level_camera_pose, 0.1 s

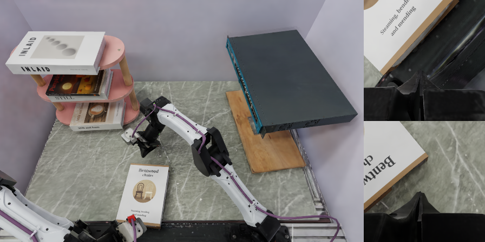R -163 791 381, -56 63 -55, -70 0 71, 0. L -190 781 89, 41 77 49, 62 16 -77, 0. Camera 844, -1 82 57, 100 1 0
R459698345444563445430500571000 L452695272541577549562516423000

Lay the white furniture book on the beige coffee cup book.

L451696276539574554563521425000
